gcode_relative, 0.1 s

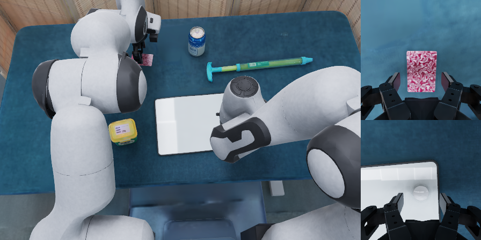R 351 -91 51, 0 0 -100, -100 -1 0, 58. L 698 217 42, 0 0 -100, -100 8 0, 66. Camera -36 58 1054, 41 1 -91, -1 -100 -1

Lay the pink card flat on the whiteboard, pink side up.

T1 G91 G1 X0.2 Y0.0 Z-1.6 A0.0 B0.0 C0.0 S58.0
T2 G91 G1 X0.4 Y0.0 Z-2.4 A0.0 B0.0 C0.0 S66.0
